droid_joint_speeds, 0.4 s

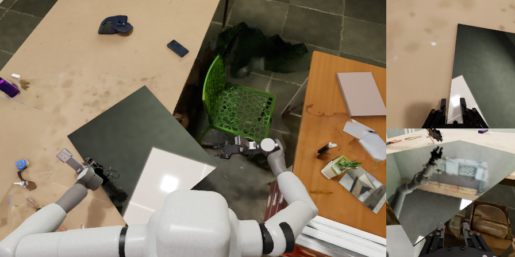R joints 25 43 -42 -65 32 -19 70, 402 -128 28, 3 94 -33, 100 -4 0, 32. L joints 40 86 0 -112 -117 -15 49, 361 541 32, 53 45 -72, 72 -68 11, 23. Camera 20 -2 1192, 40 -1 -91, -3 -100 0

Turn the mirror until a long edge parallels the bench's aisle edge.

[0.05, -0.01, -0.15, 0.07, 0.04, -0.09, -0.06, 0.55, -0.33, -0.19, 0.26, 0.07, 0.17, 0.12, 0.04, 0.68]
